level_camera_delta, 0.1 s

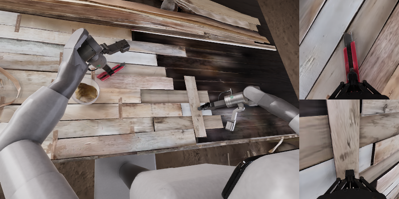R 488 683 226, -56 82 -5, -82 -57 -8, 0. L 6 673 377, 32 91 27, 65 -1 -76, 0. Camera 701, 27 90 33, 96 -29 0

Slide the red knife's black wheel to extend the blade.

R500500500500500500500 L497507497
